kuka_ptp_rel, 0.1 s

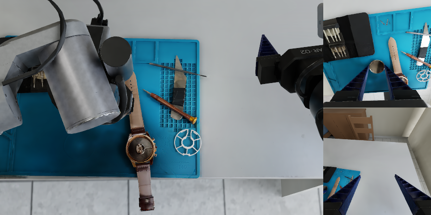R joints -11 -7 -7 -139 -14 88 -93, 438 -221 176, 80 12 -58, 14 -99 0, 103. L joints -57 36 -57 -98 52 89 27, 369 83 20, 16 -1 -99, -9 -100 0, 48. Camera 152 -2 855, 25 -2 -97, -1 -100 2

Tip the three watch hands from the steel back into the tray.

L: PTP_REL {A1 0.13, A2 0.02, A3 -0.09, A4 0.04, A5 -0.01, A6 -0.13, A7 0.05}
L: GRIP(43.1)
